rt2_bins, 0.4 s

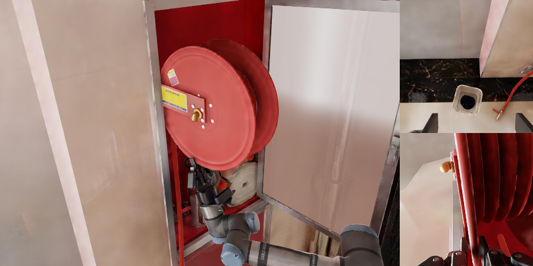R 547 -156 1445, 39 4 92, 24 -97 -6, 18. L 366 344 1039, 45 -1 -89, -2 -100 0, 87. Camera -286 477 2069, 70 -56 -44, -64 -77 -4

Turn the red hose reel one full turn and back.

0 21 110 147 126 142 128 182 128 128 128 128 128 128 0
